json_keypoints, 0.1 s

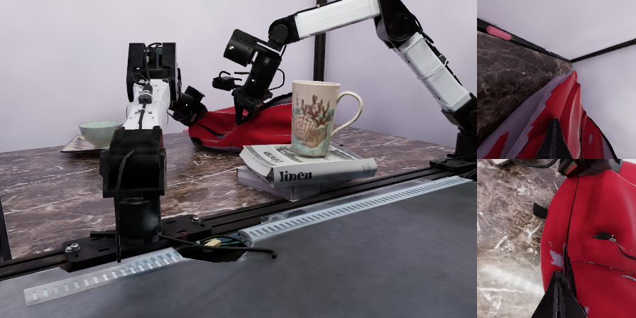R 370 8 92, 51 11 -85, 45 -88 15, 4. L 590 -3 84, 37 -86 -35, -22 -45 87, 0. Camera -552 563 269, 83 -49 -25, -51 -86 -1
{"right": {"points": [308.7, -5.4, 194.1, 364.4, 18.3, 89.8, 374.9, -2.4, 93.4]}, "left": {"points": [545.8, 99.8, 126.6, 587.8, -7.8, 92.7, 592.1, 1.2, 75.4]}}

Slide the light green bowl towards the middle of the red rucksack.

{"right": {"points": [309.7, -4.7, 196.9, 368.4, 17.0, 94.0, 377.2, -0.7, 97.2]}, "left": {"points": [542.5, 95.4, 123.5, 581.2, -13.2, 88.8, 585.4, -4.3, 71.4]}}
